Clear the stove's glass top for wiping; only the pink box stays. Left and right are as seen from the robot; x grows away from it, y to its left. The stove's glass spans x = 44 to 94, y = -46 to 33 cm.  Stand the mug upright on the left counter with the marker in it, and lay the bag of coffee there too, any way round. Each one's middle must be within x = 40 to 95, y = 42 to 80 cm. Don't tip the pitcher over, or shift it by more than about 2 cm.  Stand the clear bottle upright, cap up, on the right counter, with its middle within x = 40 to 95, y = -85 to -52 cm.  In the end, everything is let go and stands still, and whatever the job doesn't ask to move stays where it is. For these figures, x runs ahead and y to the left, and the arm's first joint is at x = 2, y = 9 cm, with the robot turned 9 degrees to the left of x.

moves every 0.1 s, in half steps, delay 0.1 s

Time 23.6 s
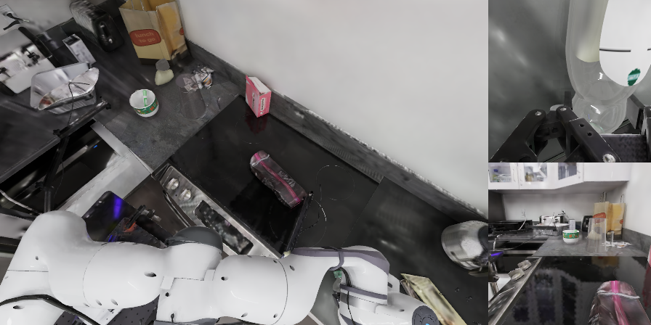C563 R588724234496599512403499474066e477625241

R510502506505496497513
R509502504505496497500
R508502502
R508502502
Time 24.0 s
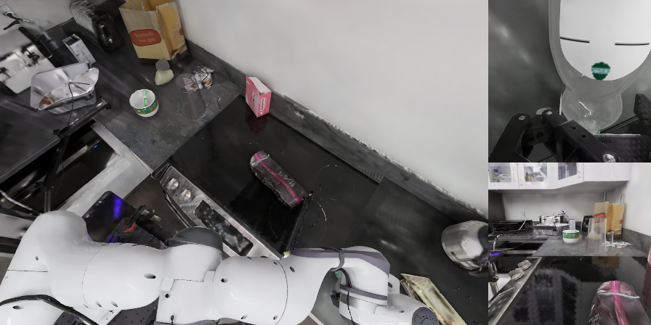C563 R588724235496599514404500472080e477625241

R507502500
R505504501
R504502502
hold
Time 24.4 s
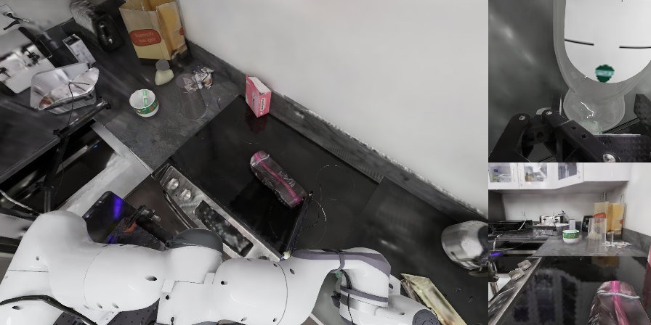C563 R589724235497599514404501471080e477626240

hold
R500500500490502499500
R501502497482504497500
R502504492461506492500
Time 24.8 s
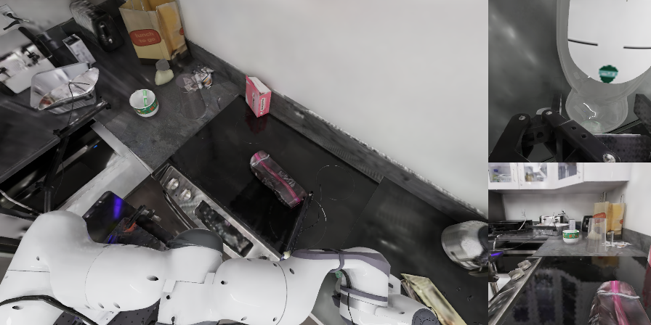C563 R591724235499599513404503471080e477626242

R497508488441510490500
R491504489431512489500
R488496486428512486500
R484488479435512487500
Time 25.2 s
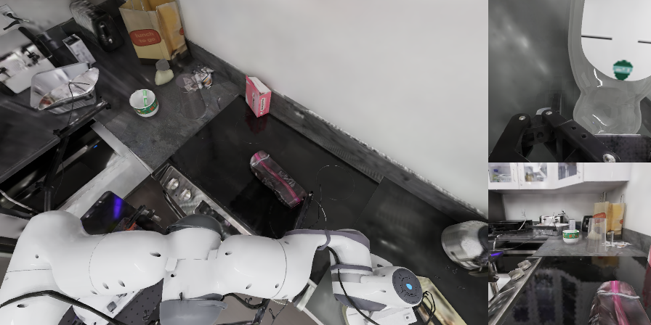C563 R594728236506599484404501472080e476626251

R483484471442514487500
R484482463455512489500
R487484461463512491500
R490486462475510493500
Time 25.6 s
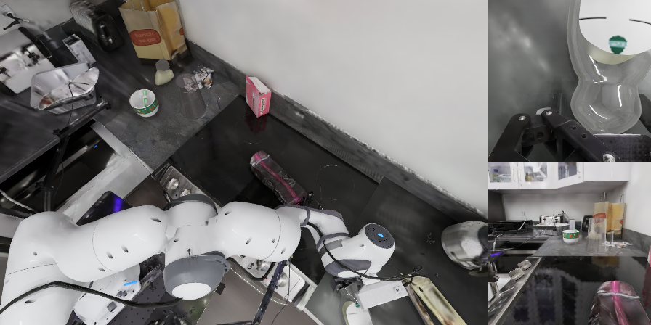C563 R593728236509591460403499475080e475625262

R492488466485508495500
R492486470491508496460
R493484472493508495460
R492484474493506495460
